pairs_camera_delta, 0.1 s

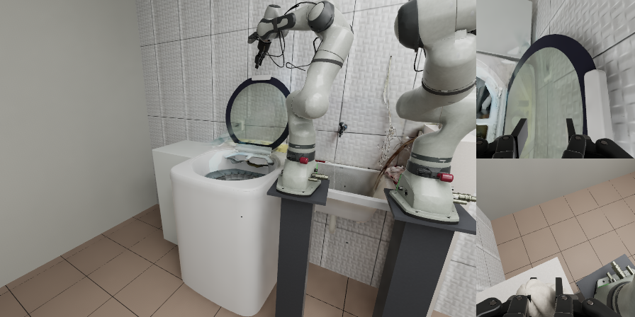R 854 -275 805, 32 93 -17, -81 18 -55, 22. L 134 -620 1467, -18 57 80, 47 -67 58, 44. Camera 513, -1 -95 -31

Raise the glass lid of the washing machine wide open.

R: position x=+6 y=+3 z=-6 rotation rx=+0.1 ry=-0.3 rz=-0.1 grip=-22 | L: position x=+0 y=+0 z=+0 grip=-1
